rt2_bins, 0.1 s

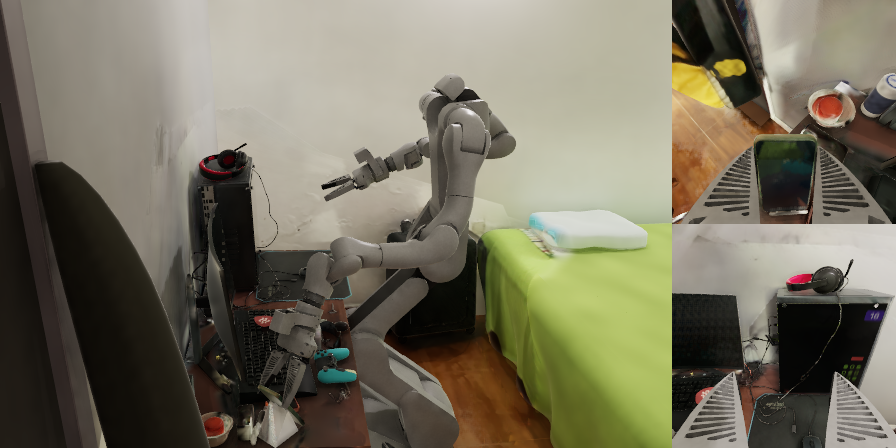R 353 -267 380, 92 -2 -39, -1 -100 3, 119. L 561 552 114, 42 41 -81, 64 -76 -5, 77. Camera 549 1780 1007, -11 -93 -34, -99 11 0

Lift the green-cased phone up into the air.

0 128 128 128 128 128 128 2 129 129 135 128 128 126 107
